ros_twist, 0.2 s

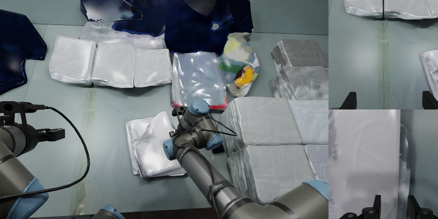R 469 -168 83, -5 13 -99, 29 -95 -14, 40. L 379 313 435, 48 0 -88, 0 -100 1, 87. Camera 142 7 1051, 45 -10 -89, -5 -99 9

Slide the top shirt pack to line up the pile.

right_twist: {linear: {x: -0.009, y: -0.021, z: -0.004}, angular: {x: -0.01, y: -0.02, z: -0.04}}
right_gripper: {position: 0.011}
left_twist: {linear: {x: 0.000, y: 0.000, z: 0.000}, angular: {x: 0.00, y: 0.00, z: 0.00}}
left_gripper: {position: 0.087}
